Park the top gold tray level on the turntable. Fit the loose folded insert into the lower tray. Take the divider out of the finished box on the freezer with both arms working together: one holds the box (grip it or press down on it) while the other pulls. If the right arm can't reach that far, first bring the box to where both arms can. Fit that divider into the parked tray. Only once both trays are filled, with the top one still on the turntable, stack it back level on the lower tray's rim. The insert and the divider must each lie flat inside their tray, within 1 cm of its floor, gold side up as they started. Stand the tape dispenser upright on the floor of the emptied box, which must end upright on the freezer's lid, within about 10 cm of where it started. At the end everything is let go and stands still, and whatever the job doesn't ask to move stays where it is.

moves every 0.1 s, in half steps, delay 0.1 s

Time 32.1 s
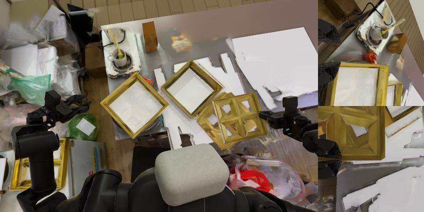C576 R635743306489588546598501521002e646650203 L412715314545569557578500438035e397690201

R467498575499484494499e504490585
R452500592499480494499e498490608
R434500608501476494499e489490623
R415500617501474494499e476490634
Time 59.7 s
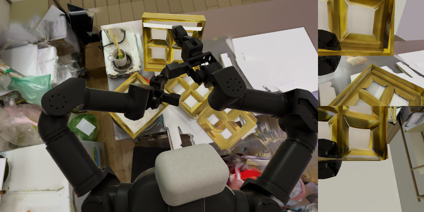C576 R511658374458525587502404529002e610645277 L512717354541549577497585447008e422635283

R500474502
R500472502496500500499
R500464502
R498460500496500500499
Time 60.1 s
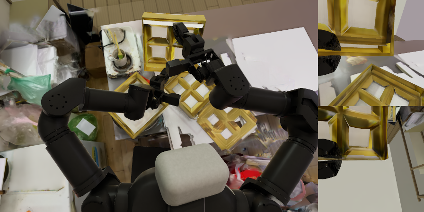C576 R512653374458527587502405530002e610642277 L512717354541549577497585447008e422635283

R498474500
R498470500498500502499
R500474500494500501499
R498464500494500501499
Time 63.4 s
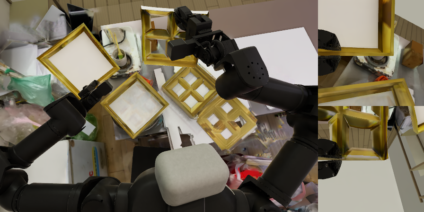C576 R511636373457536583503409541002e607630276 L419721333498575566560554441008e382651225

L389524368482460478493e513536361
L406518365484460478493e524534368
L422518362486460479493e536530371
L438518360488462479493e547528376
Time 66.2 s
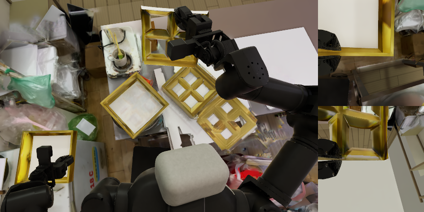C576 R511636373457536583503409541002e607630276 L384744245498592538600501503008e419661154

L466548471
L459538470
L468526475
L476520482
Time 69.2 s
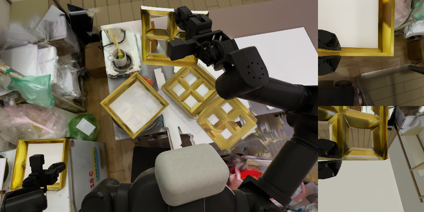C576 R511636373457536583503409541002e607630276 L368760236499593537600500503009e415660156

L502500500500500500524
L500498502500500500510
hold
hold
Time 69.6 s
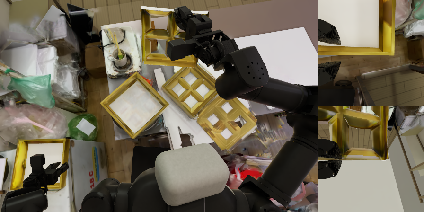C576 R511636373457536583503409541002e607630276 L368761236499593537600500503034e415660156

hold
hold
L500456482500500500526
L501414466500500500526
L494392453500500502520
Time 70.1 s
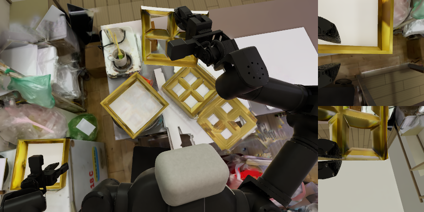C576 R511636373457536583503409541002e607630276 L369755235500593537600499503047e417657154

L496390455500500502508
L494390457
L494388459
L494432473
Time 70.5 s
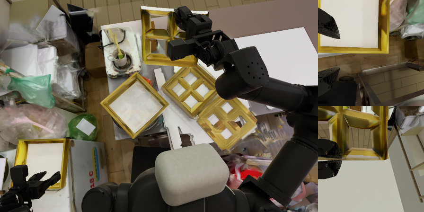C576 R511636373457536583503409541002e607630276 L369737228500593538600499503061e424646149

L495476490
hold
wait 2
R498502500e498498502
R492508499496500502499e496498502
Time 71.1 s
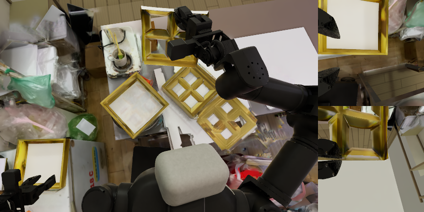C576 R511636373457536583503409541002e607630277 L368728224499593537600500503061e427641148

R486520499494500503499e494500503
R480530498491500507499e491502505
R476542496489498509499e491504505
R470550495485498509499e487506507
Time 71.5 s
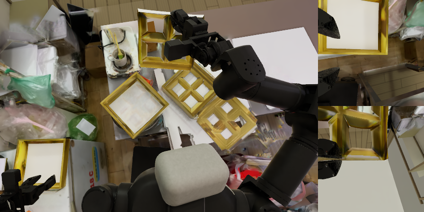C576 R508640372455538581506411546002e605630277 L368728224499593537600500503061e427641148

R466560493483500511499e483506511
R461566488481500512499e481508510
R463572487479502514499e481508510
R461574484476504516499e479508510
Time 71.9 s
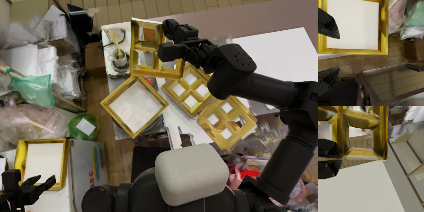C576 R500651370451544575513418556002e602631279 L368728224499593537600500503061e427641148

R460578480476504516499e477510512
R462580478474506516499e477510512
R466582475472510516499e475510512
R468580471472512516499e473510512
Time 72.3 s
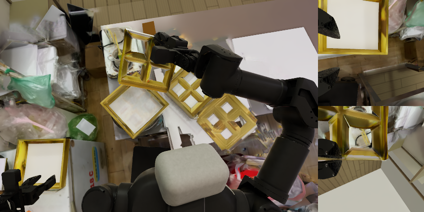C576 R492666366448551569525432569002e597633281 L368728224499593537600500503061e427641148

R469580467471514513499e471510511
R475580468469516511499e469512511
R479578466471518509499e471512511
R485576465471520507499e471512509
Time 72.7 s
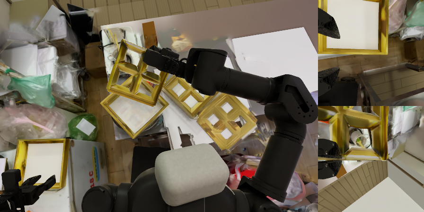C576 R486681359450559563539450578002e592634284 L368728224499593537600500503061e427641148

R488576459469520505499e471512509
R490570459471522505499e473512508
R494566459472522501499e473510508
R500564458472522499499e473510506
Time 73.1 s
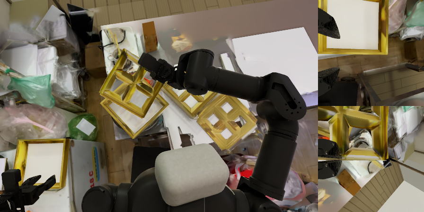C576 R483695350456570557553469579002e586636285 L368728224499593537600500503061e427641148

R502556458474520498499e475510506
R506552458476518496499e480510504
R506546460478518496499e480510504
R505542462480516494499e482510504
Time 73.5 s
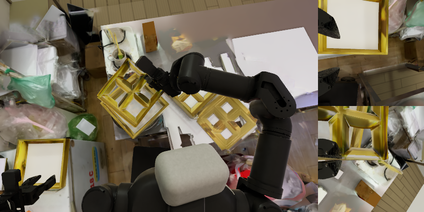C576 R484706342465580549564482575002e582638286 L368728224499593537600500503061e427641148

R507536466482514494499e482508502
R507530470484512495499e486506503
R508524477488510495499e490506501
R504518482492506497499e492506501
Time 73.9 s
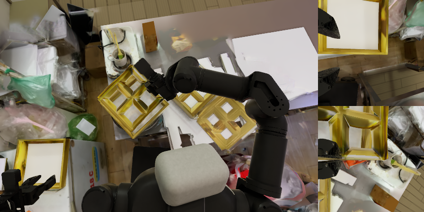C576 R485712335472586542570488570002e579639287 L368728224499593537600500503061e427641148

R503512490494504497499e496504502
R502508496e498502500
R502504498
R502504498
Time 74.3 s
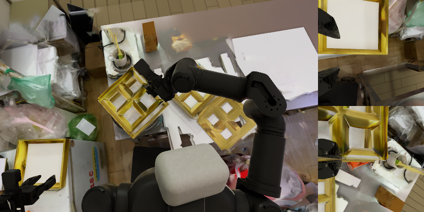C576 R485713334474588540572490569002e577639287 L368728224499593537600500503061e427641148

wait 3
R506512497
R513522493
R514522495
R508522499
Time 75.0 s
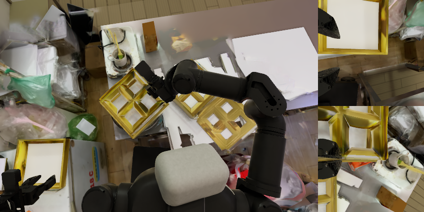C576 R487716333474588540571489569002e578641287 L368728224499593537600500503061e427641148

R500524500
R498520498
R498516496
R494514495
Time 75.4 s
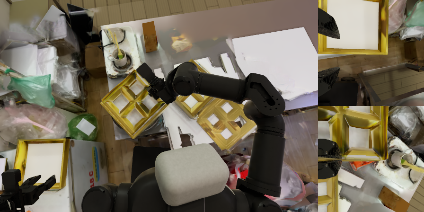C576 R488720333475588540572489569002e579643287 L368728224499593537600500503061e427641148

R495518493
R495518493
R496520496
R496520496
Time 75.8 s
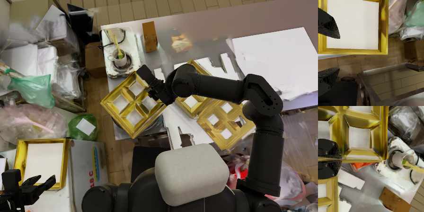C576 R487723332475588540572489569002e579645287 L368728224499593537600500503061e427641148

R498518498
R496514498
R498512498
R498512498e502518500
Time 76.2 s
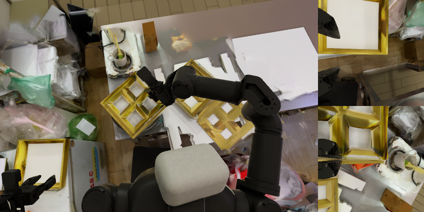C576 R487726332475588540572489569002e579647287 L368728224499593537600500503061e427641148

R498512500e504518500
R498510500
R500508502
R498508500
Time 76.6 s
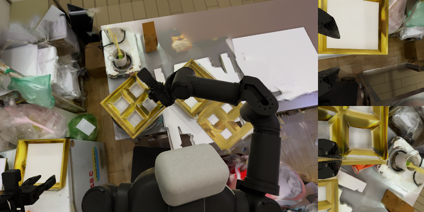C576 R487729332475588540572489569002e579649287 L368728224499593537600500503061e427641148

R498506500
R500506500
R498508500
R500510500
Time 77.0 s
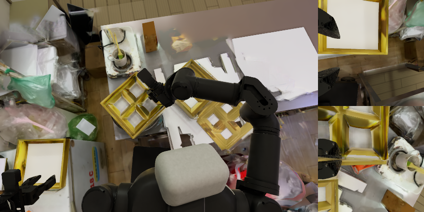C576 R487730332475588540572489569002e579650287 L368728224499593537600500503061e427641148

R500510500
R498510502
R500510502
R498508500
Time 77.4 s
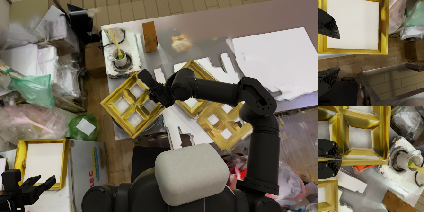C576 R487732332475588540572489569002e579651287 L368728224499593537600500503061e427641148

R498504500
Re504510498
Re504510498
hold
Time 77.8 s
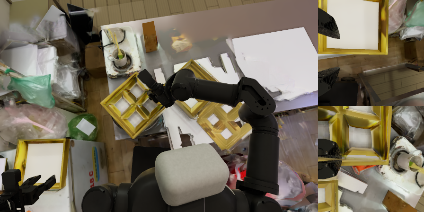C576 R487733332475588540572489569002e579652287 L368728224499593537600500503061e427641148

hold
hold
R500500500502500500514
R500500500500500500510
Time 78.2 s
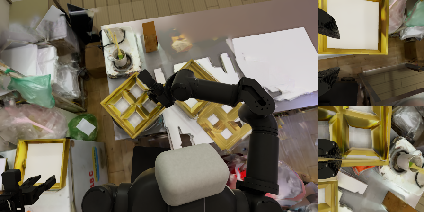C576 R487733332474588540572489569003e579653287 L368728224499593537600500503061e427641148

R500502498500500500508
hold
hold
hold
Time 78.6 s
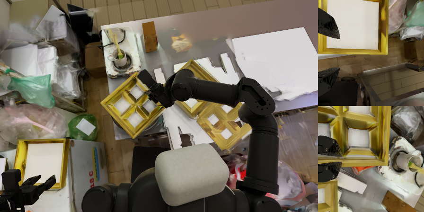C576 R487733332474588540572489569011e579653287 L368728224499593537600500503061e427641148

hold
R504490498500500502529
R506478497498500502530
R508468499498500502523
R504462500500500502508
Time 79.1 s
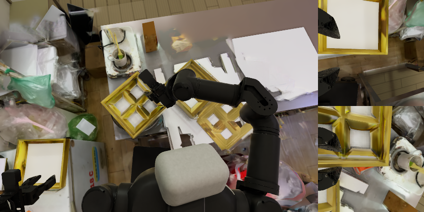C576 R488731331474588539572491569035e580652287 L368728224499593537600500503061e427641148

R502472500
R506476497498500504500
R515476493495500506500
R519472494495500506500
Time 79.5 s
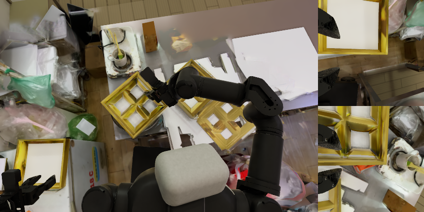C576 R490726331473588538572493569039e583650286 L368728224499593537600500503061e427641148

R515474489495498506500
R515474489495498508500
R517474491495500508500
R517472491495500506500
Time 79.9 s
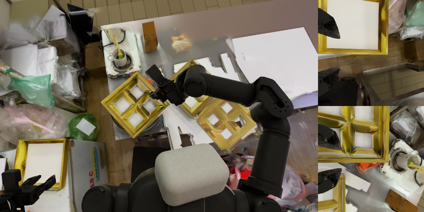C576 R494723329469589535572498569039e589649285 L368728224499593537600500503061e427641148

R509478493
R502486496
R498492498
R498494500
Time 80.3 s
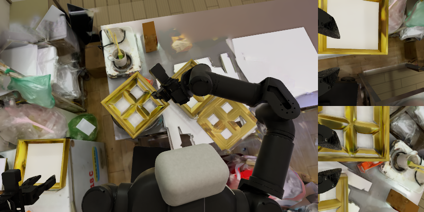C576 R496720328468589533572500569039e592648285 L368728224499593537600500503061e427641148

R498494500
R496494500
R496494500
R498496502
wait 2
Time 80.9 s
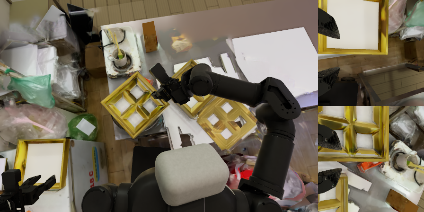C576 R496719328468589533572500569039e592647285 L368728224499593537600500503061e427641148

hold
R496510504
R491520509
R491528511
R491532511498502502500
R491530511
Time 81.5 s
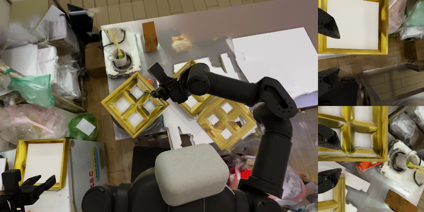C576 R494722330467588534572500569039e590649285 L368728224499593537600500503061e427641148

R493530509
R493526507
R495524506
R493522505
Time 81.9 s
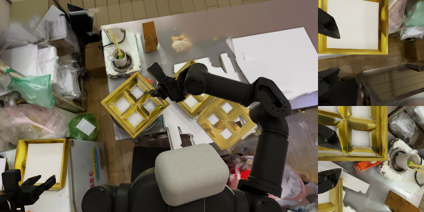C576 R492727332467588534572501569039e588651285 L368728224499593537600500503061e427641148

R493522505
R496520504
R498520504
R496518504
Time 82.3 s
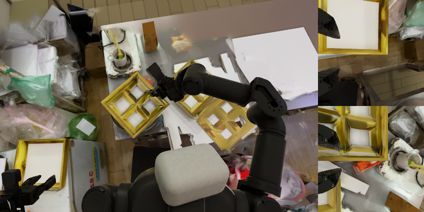C576 R491730334467588534572501569039e586652286 L368728224499593537600500503061e427641148

R496516502
R498514500
R498514502
R498514502
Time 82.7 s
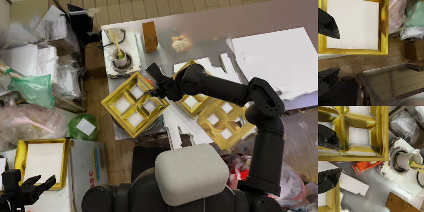C576 R490732334467588533572501569039e585653286 L368728224499593537600500503061e427641148

R496514502
R498514502
R498514502
R498514502
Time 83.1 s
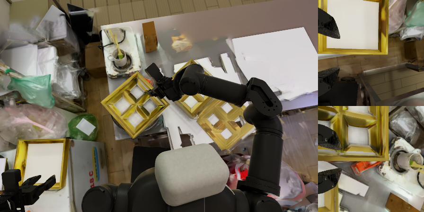C576 R490734335467588533572501569039e584654286 L368728224499593537600500503061e427641148

R496514500
R498514500
R498514502
R498512502
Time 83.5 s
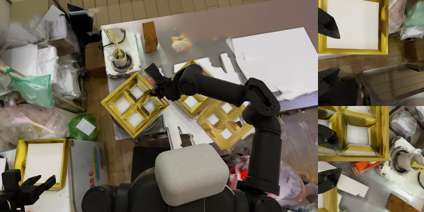C576 R489735336467588533572501569039e583655286 L368728224499593537600500503061e427641148

R498510500
R500508500500502500461
R500506500500502500461
R500506498500500498470
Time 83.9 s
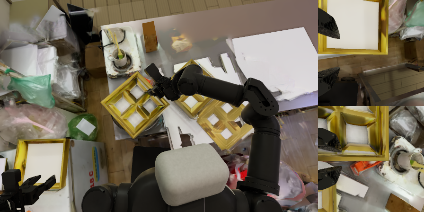C576 R489736336467588534573501569020e583655286 L368728224499593537600500503061e427641148

R500506496500500498490
R500504496500500500493
R502504496498500500493
R502504498498500500493
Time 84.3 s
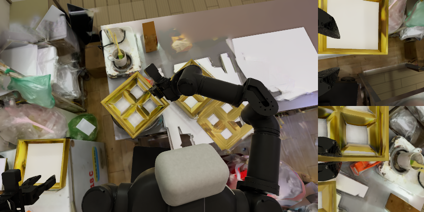C576 R489736336467588534573501569008e582655286 L368728224499593537600500503061e427641148

R502504498
R502504498
R502504498
R502504498
R502504498
R502504498
R502504498
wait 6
R502492498
R502480498
